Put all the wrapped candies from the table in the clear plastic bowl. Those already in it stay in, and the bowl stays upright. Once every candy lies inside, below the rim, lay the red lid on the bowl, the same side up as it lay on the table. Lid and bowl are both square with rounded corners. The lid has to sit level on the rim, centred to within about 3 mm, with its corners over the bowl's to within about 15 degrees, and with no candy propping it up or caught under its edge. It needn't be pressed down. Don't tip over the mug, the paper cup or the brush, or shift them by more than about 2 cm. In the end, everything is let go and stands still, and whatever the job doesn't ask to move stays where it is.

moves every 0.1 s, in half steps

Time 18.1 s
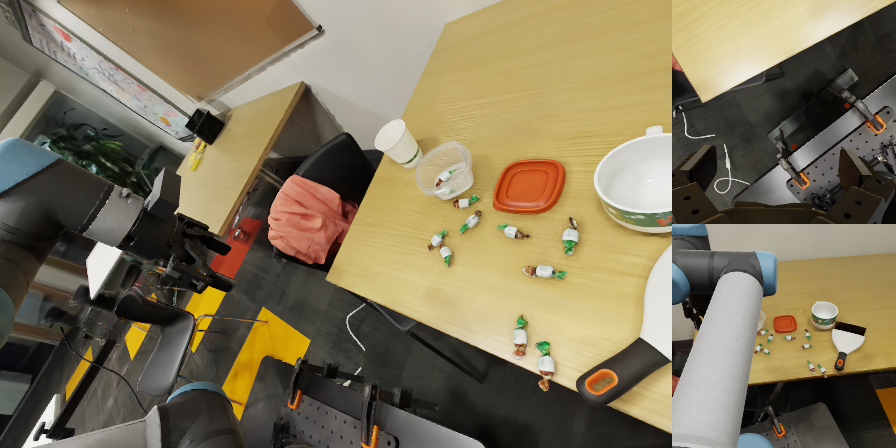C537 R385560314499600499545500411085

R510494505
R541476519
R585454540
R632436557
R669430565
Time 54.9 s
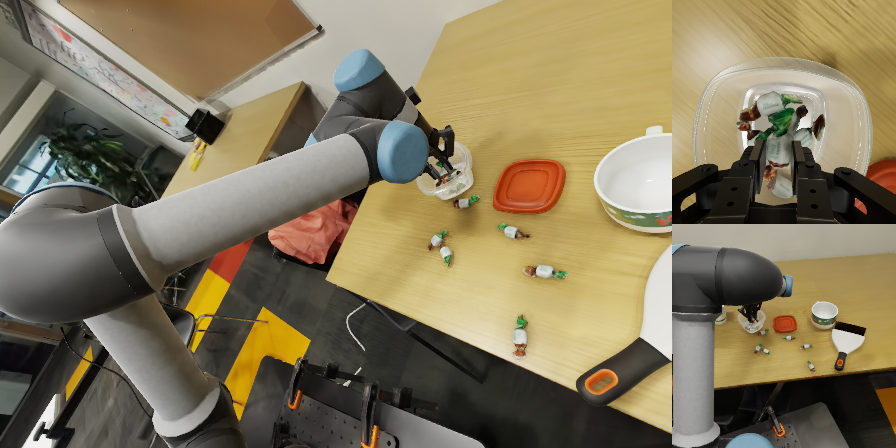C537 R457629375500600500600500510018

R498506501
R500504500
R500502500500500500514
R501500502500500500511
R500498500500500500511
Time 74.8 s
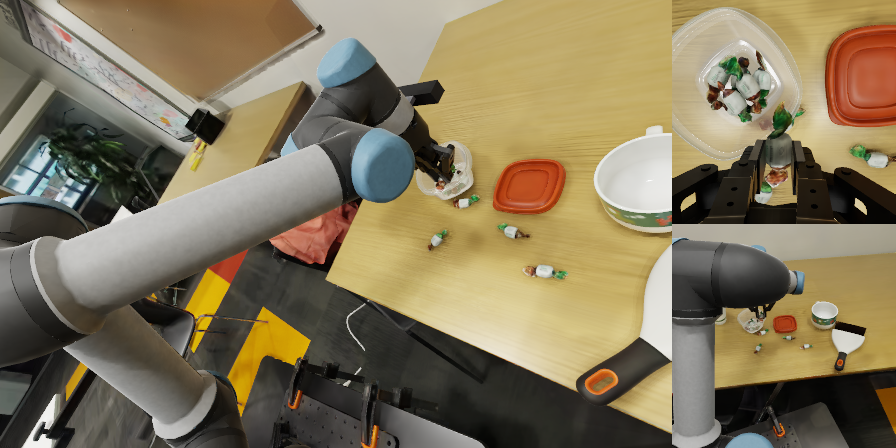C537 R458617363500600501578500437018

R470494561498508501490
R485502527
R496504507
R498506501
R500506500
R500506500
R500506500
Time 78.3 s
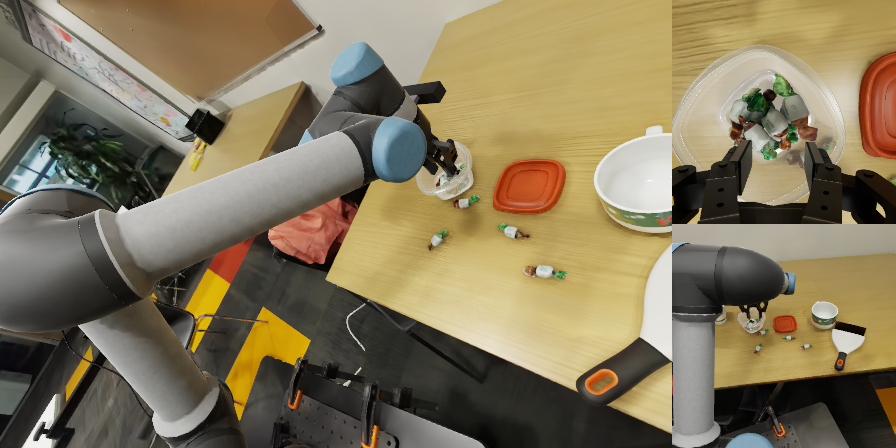C537 R458625372500600500576500435038

R491466484
R494474485
R494474485
R491474484
R488468481
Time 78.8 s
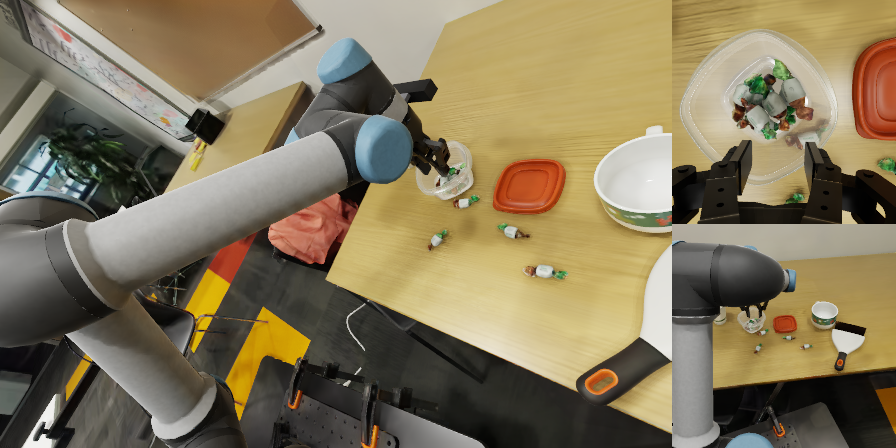C537 R456620369500600500576500435038

R494478487
R498486494
R501494498
R501496498
R501496498
R499496498
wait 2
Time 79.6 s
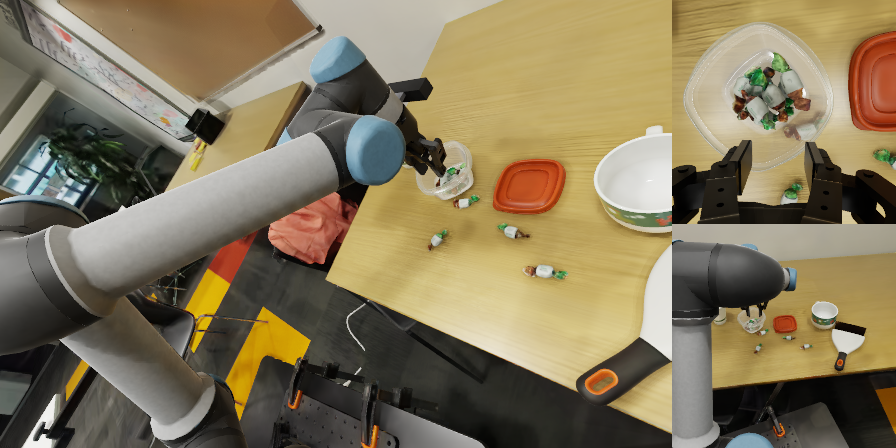C537 R455618368500600500576500435038

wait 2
R492504486500506500500
R472514454500524500500
R445526414500544500500
R425532389500558500500
R423532389500556500500
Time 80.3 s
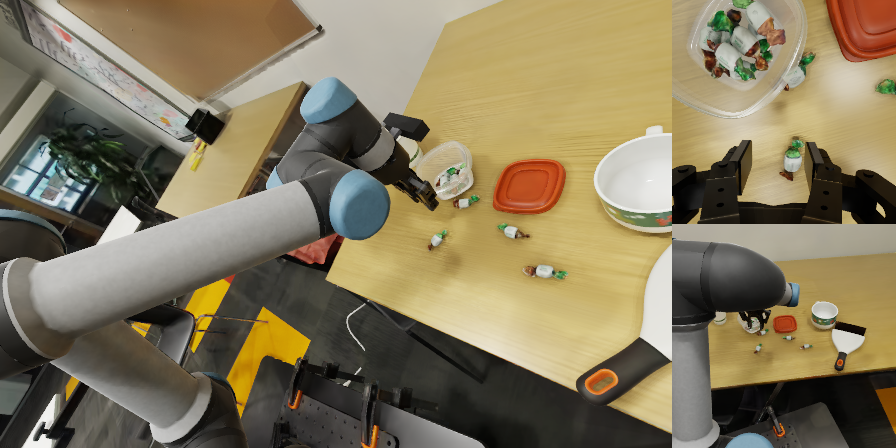C537 R445623352499600500556500417038

R441524420502540499500
R472510462502520499500
R494502493
hold
hold
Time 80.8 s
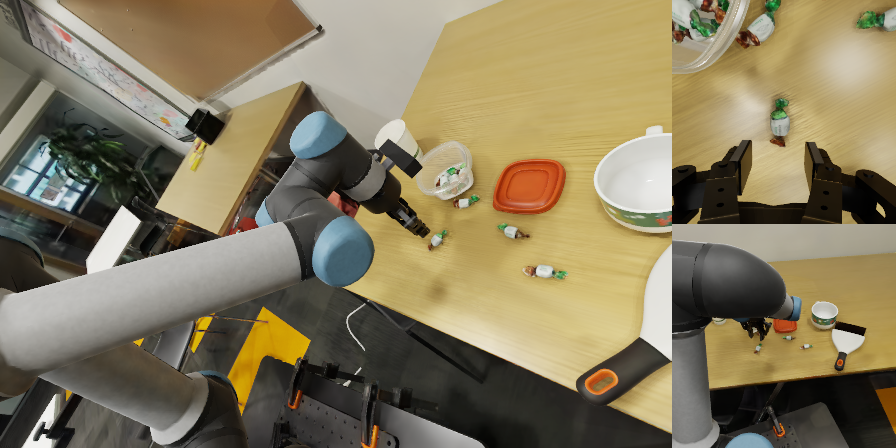C537 R440624345500600500545501411038

hold
R501512502500498500500
R501524502
R500534500
R498536501500498500500
R498538501
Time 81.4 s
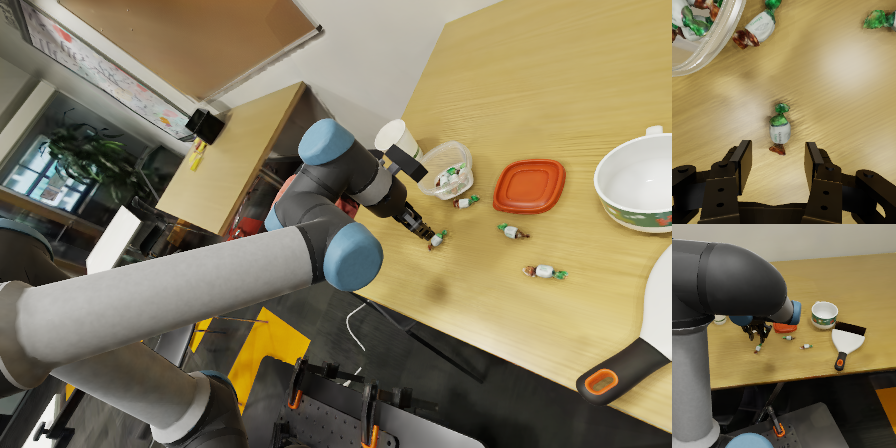C537 R440629345500600501546501411038

R498538501500496500500
R498538499
R496530499
R496532499
R496534499
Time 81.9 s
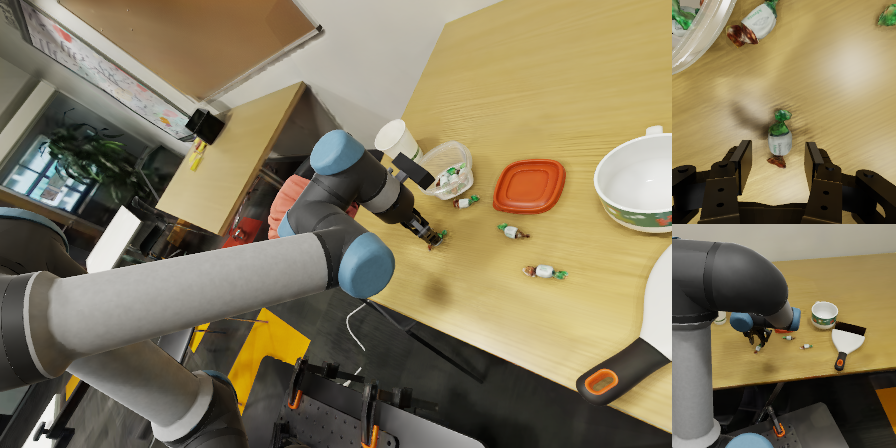C537 R440636345500600501547501412038

R495540497
R495534497
R495522497
R496512499
R498506501
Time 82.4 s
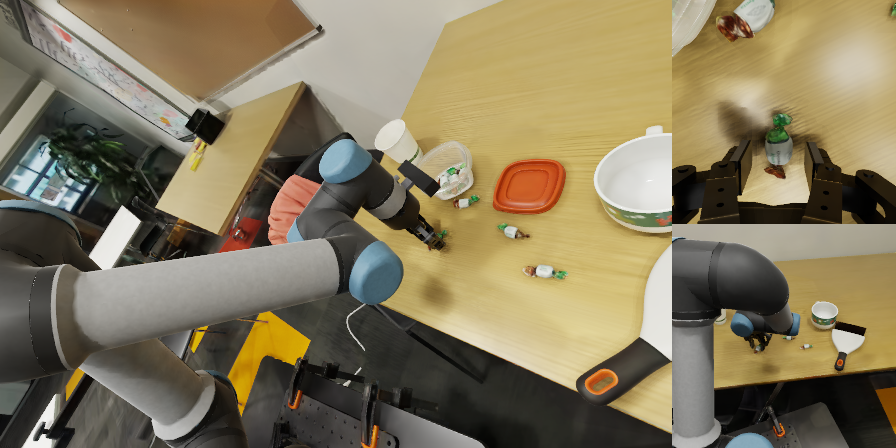C537 R439641345500600501547501412038

R498506501
R500504500498498501492
R500504500498498501492
R500504500498498501463
R501502502500500500470
R501500502500500500472
